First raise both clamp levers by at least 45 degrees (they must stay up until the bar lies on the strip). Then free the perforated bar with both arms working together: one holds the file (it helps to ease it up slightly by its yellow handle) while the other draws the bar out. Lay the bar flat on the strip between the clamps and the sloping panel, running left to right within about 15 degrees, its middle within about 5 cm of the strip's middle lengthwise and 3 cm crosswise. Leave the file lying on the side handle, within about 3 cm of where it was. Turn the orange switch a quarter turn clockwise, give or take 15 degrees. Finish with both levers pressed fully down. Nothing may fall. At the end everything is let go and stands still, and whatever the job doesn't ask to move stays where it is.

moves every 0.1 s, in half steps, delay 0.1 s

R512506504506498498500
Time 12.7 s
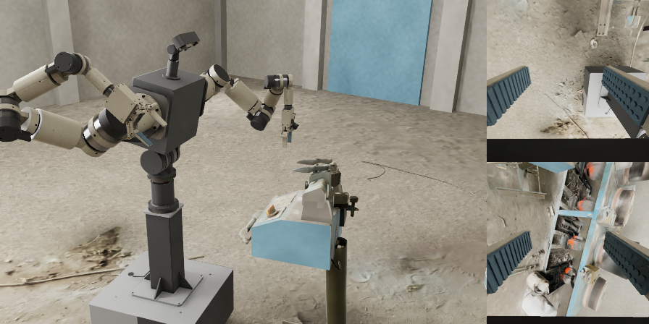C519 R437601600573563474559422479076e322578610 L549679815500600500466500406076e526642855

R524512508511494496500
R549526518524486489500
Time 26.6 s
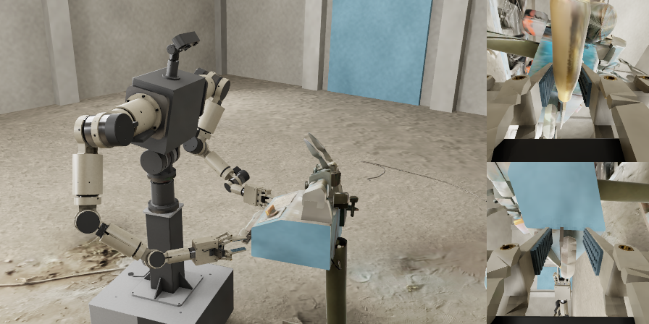C519 R499711641591504542498600495034e371677616 L532710723564491424506402517026e443681821

R500492500509500497483
R502494499502500499487
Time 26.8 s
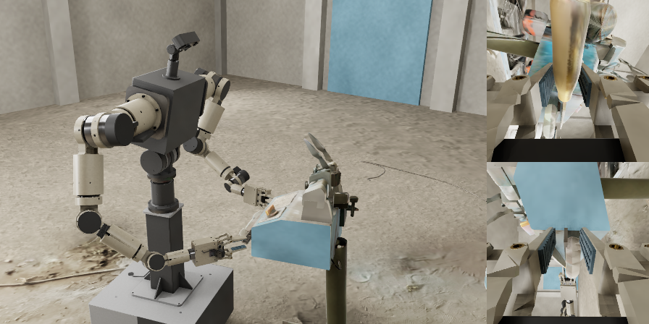C519 R499709641591500542500600499026e372677617 L532710723564491424506402517026e443681821

R502496499500500500492
hold
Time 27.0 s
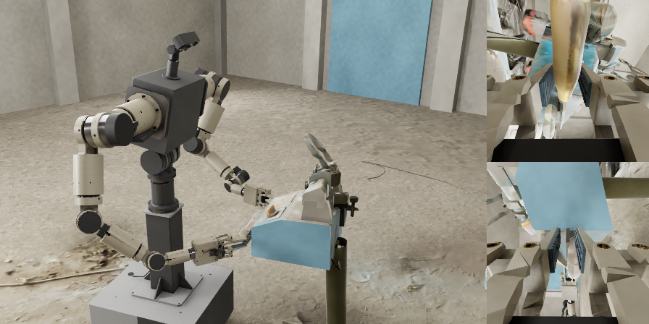C519 R499709641591500542500600500016e372677617 L532710723564491424506402517026e443681821

hold
hold
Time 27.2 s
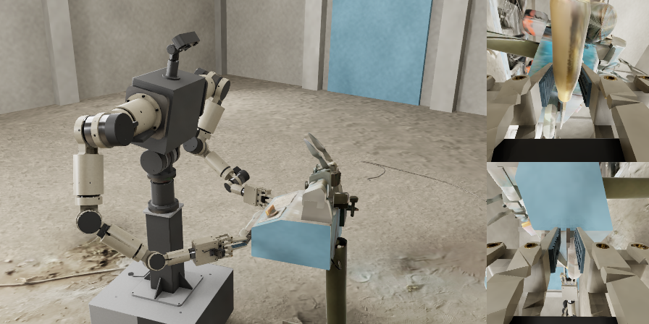C519 R500709641591500542500600500016e372677617 L532710723564491424506402517026e443681821

R500500500500500500484
R500500500500500500484
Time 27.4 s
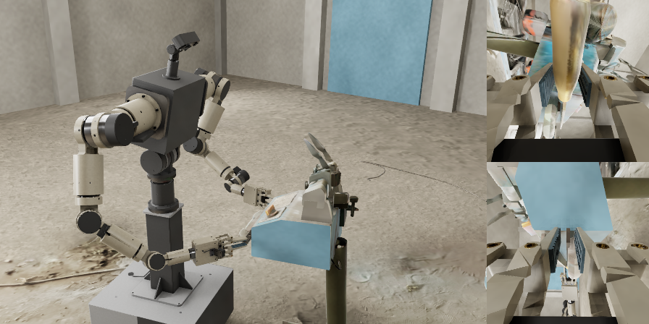C519 R500709641591500542500600500007e372677617 L532710723564491424506402517026e443681821

R500500500500500500493
hold
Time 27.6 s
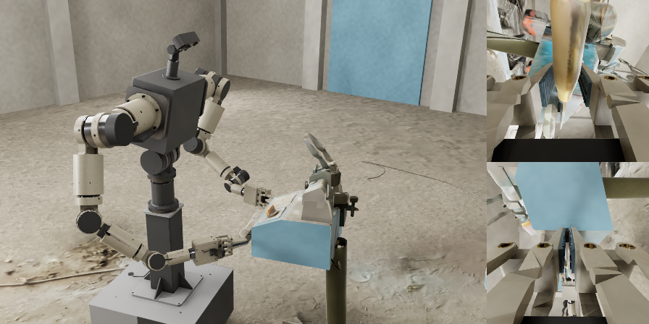C519 R500709641591500542500600500004e372677617 L532710723564491424506402517026e443681821

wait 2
R497500492
R495500485
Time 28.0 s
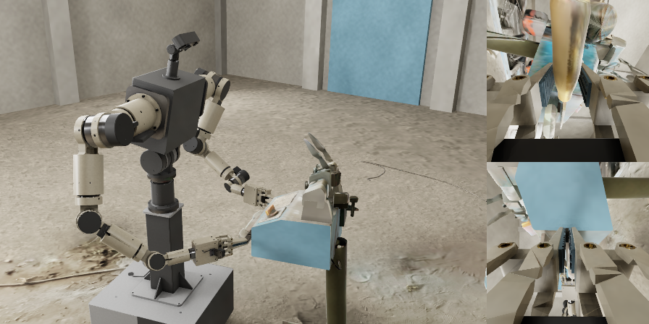C519 R499709641591500542500600500004e372677617 L532710723564491424506402517026e443681821

R493500481
R493500481
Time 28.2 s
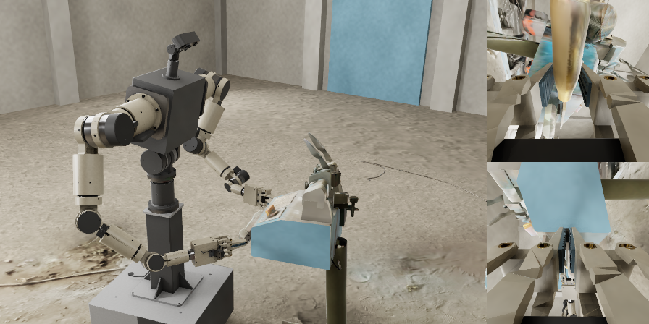C519 R499709639591500542500600500004e371676616 L532710723564491424506402517026e443681821

R496500489500500500514
R499500498500500500511
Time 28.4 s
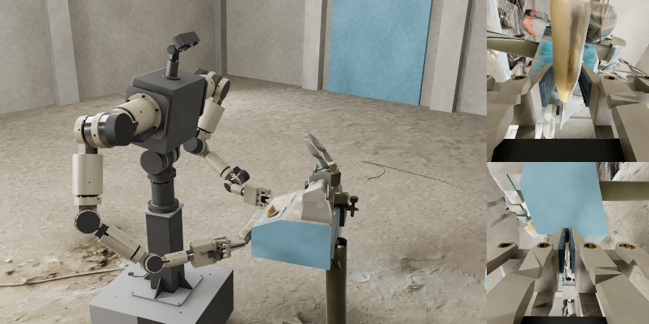C519 R498709637591500542500600500005e371676615 L532710723564491424506402517026e443681821

R500500500500500500509
hold
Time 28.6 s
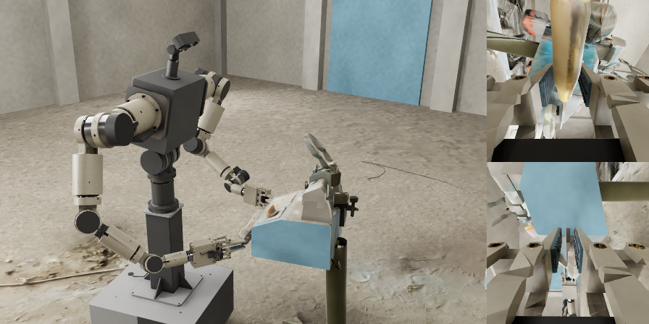C519 R498709637591500542500600500014e371676615 L532710723564491424506402517026e443681821

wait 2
R503500508
R505500515
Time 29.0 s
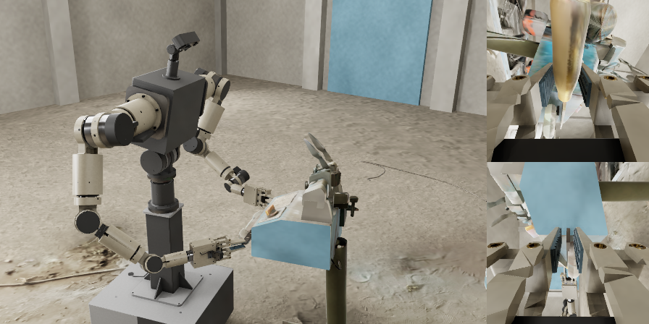C519 R498709638591500542500600500014e371676615 L532710723564491424506402517026e443681821

R507500519
R507500519
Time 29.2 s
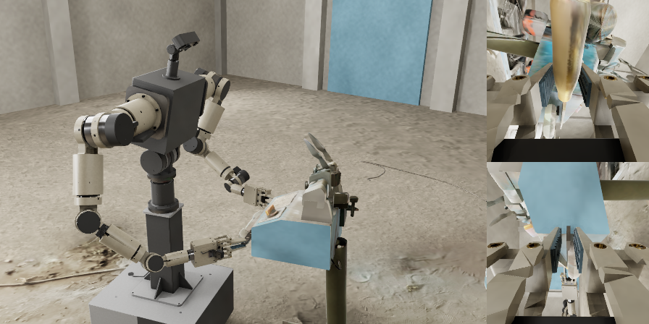C519 R499709639591500542500600500014e371676616 L532710723564491424506402517026e443681821

R503500509
hold
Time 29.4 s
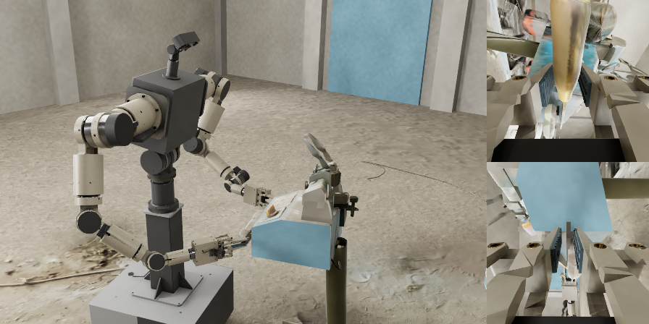C519 R499709641591500542500600500014e372677616 L532710723564491424506402517026e443681821

hold
hold
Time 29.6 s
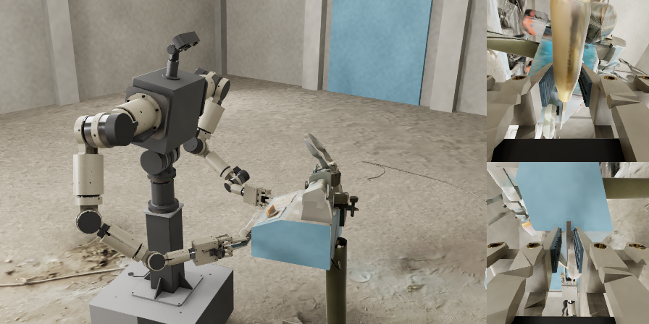C519 R500709641591500542500600500014e372677617 L532710723564491424506402517026e443681821

R500500500500500500486
R500500500500500500486
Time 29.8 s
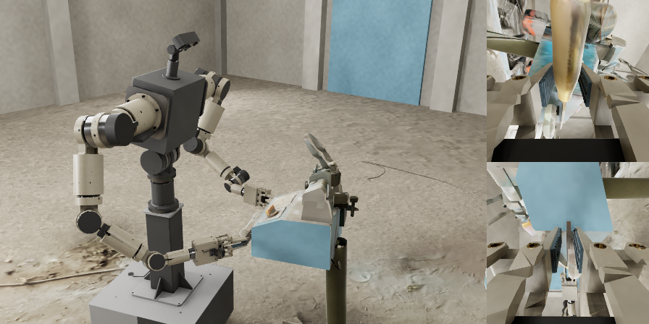C519 R500709641591500542500600500007e372677617 L532710723564491424506402517026e443681821

R500500500500500500494
hold
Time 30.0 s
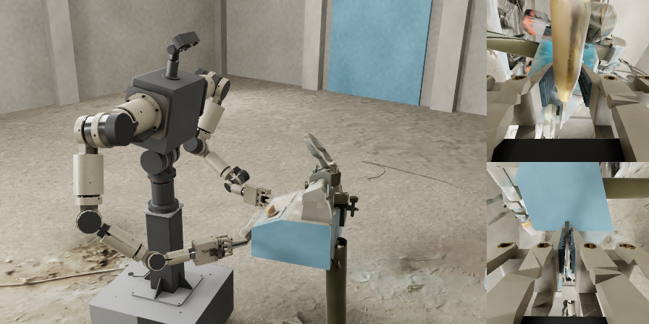C519 R500709641591500542500600500004e372677617 L532710723564491424506402517026e443681821

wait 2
R495500491
R489498481
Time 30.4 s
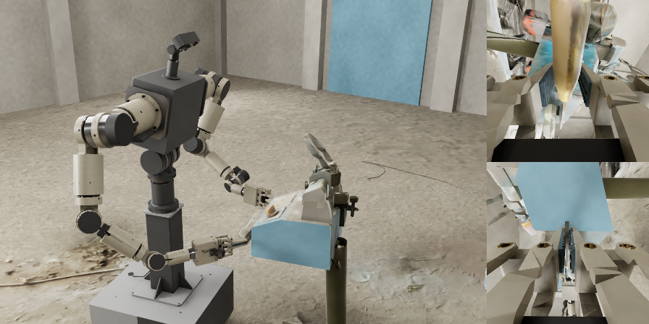C519 R499709640591500542500600500004e371677616 L532710723564491424506402517026e443681821

R481498473
R476500468
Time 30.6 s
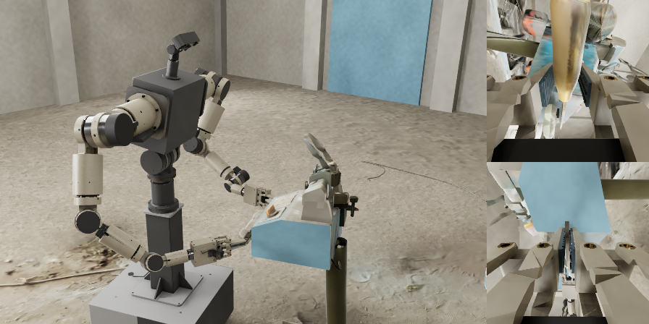C519 R498709639591500542500600500004e371676615 L532710723564491424506402517026e443681821

R460500472 Le513508517
R446498479 Le514508520
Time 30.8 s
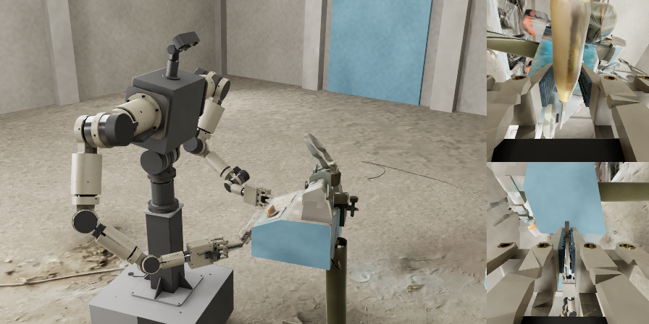C519 R493708635591500542500600500004e367674613 L532709723564491424506402517026e444682822

R447486483
R453476483
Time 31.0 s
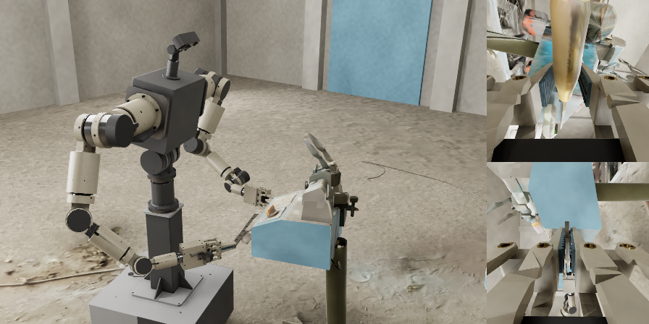C519 R489708634591500542500600500004e363673612 L532710723564491424506402517026e445682823

R473438484 L500500500504500499490
R491404486 L500502500508500497490
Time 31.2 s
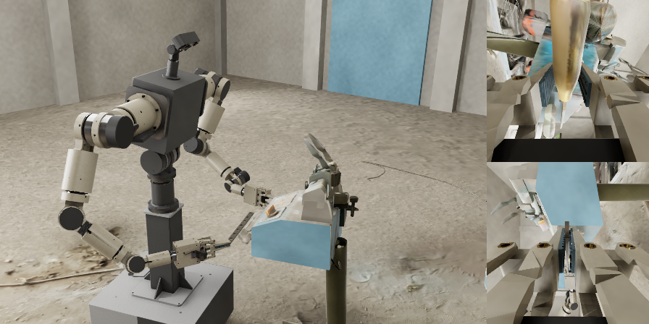C519 R485703632591500542500600500004e358670610 L532709723564491424506402516026e445682823

R512392509 L500504500511500496490
R527392528 L500502500513500495490e505508526
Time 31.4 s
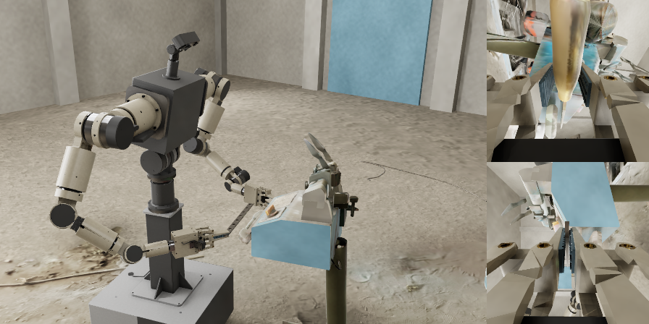C519 R485693631591500542500600500004e354666607 L532710723564493424505401513026e445683824

R552406526 L498500501509500497490e509508524
R575420519 L497502499508500497490
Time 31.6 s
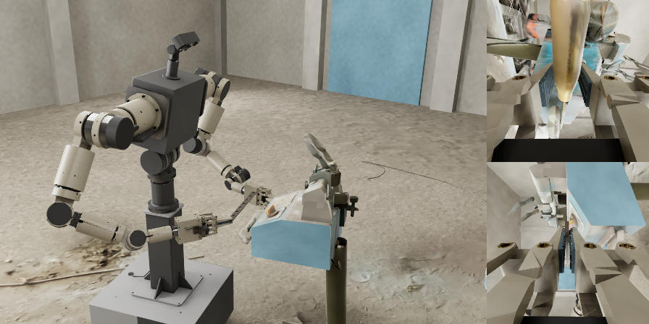C519 R489682634591501542499600500004e354665605 L533710723564495424503400509026e445683826

R593454494 L499502498506500498490
R605486466 L497502499508500497490
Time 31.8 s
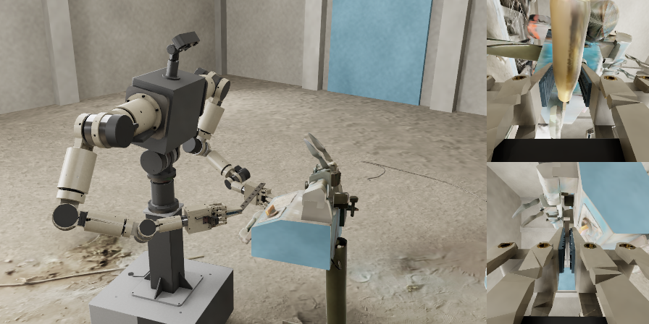C519 R498675635591501542499600500004e361665602 L533710723564496424503400508026e445683827

R599504462
R588512466
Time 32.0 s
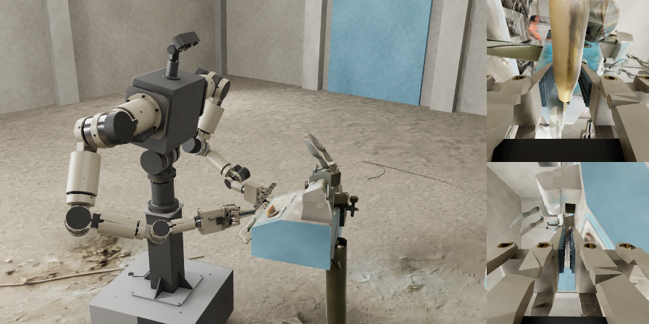C519 R509675631591501542499600500004e372666599 L533710723564497424503400506026e444683827

R578518474 L498502501502502499506e510504511
R571522478 Le513504512
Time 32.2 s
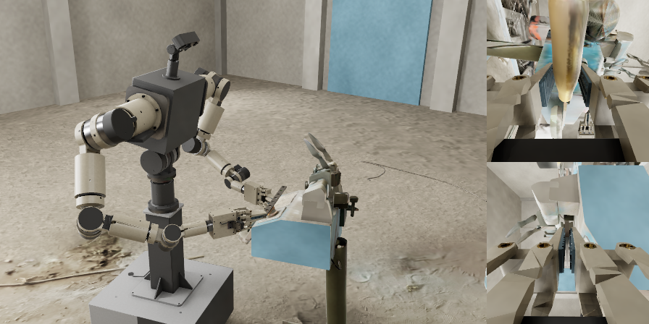C519 R520677627591500542500600500004e383667598 L532710723564497423502400506026e445684828

R550516486 L499502498502500499517
R533510492 L499502498502500499516
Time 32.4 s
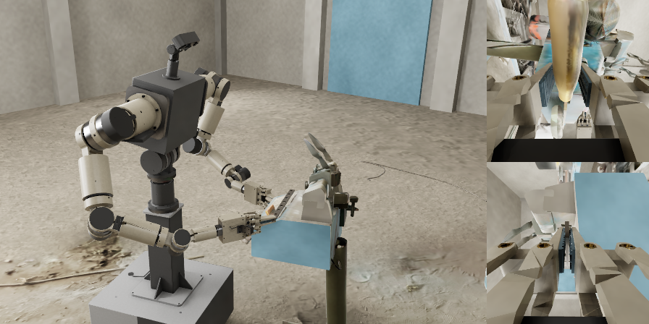C519 R524679625591500542500600500004e389667599 L532710723564497423502400505028e445684829

R516504496 L500500500500500500512
R504500499
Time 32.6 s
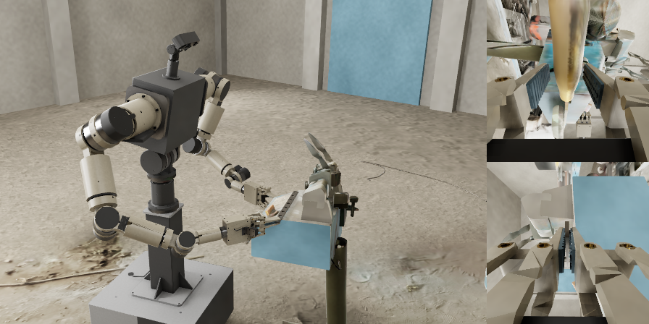C519 R527680625591500542500600500004e392667599 L532710723564498423502400505041e445684828

hold
hold
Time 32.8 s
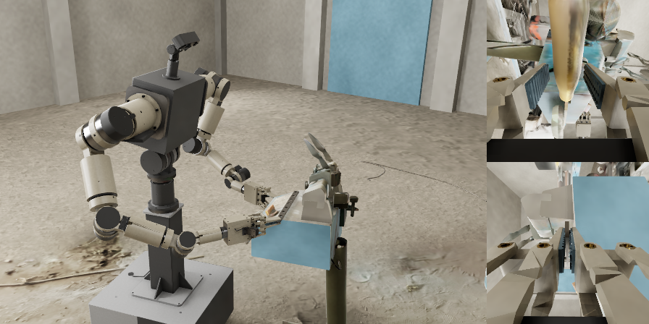C519 R527680625591500542500600500004e392667599 L532710723564497423502400505041e445684829

R511502502 L491500510500500500506
R520506503 L484500521500500500506
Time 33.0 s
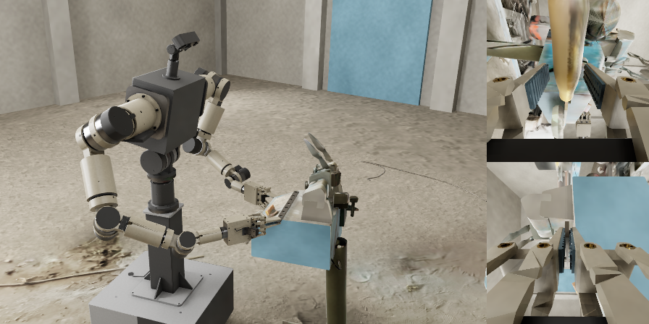C519 R528680625591500542500600500004e393667599 L532710723564497423502400505042e445684829

R528510507 L469504539500500500516
R532510507 L455504553500500500513
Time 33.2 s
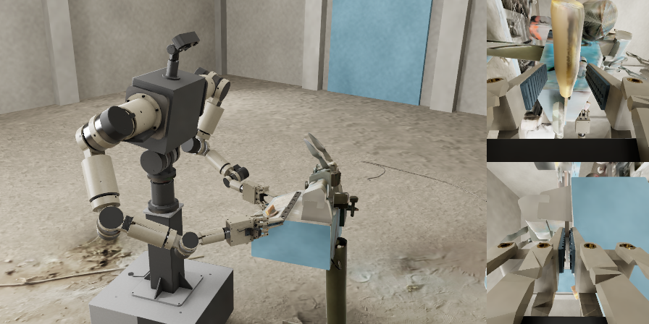C519 R530681625591500542500600500004e395667600 L530710726564497423502400505047e443684832

R529508511 L450504556500500500521
R521506511 L450504556500500500514
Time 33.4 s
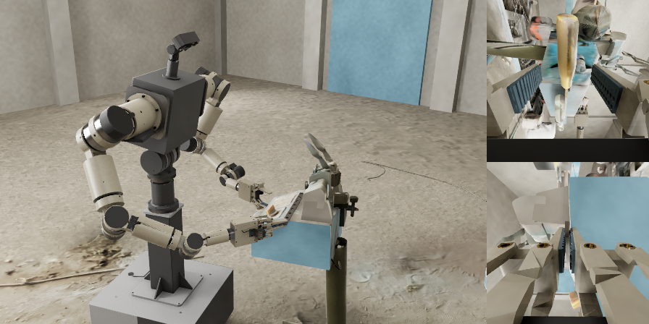C519 R534682626591500542500600500004e399667602 L525710732564497423501400505059e438684837

R512506509 L463504543501500502514
R506506504 L476502528501500502507
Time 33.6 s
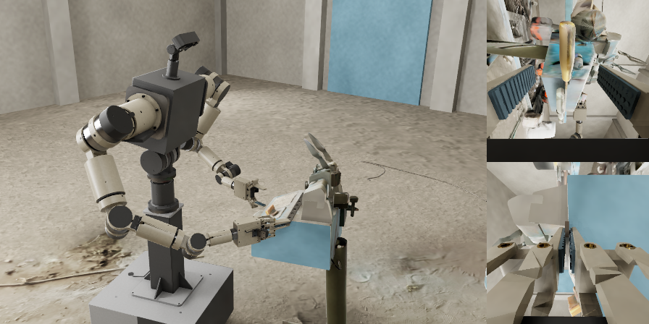C519 R536683627591500542500600500004e401668603 L519711739564498423502400505071e433682843

R503504501500500500517 L490500512
R500502500500500500517 L497502503
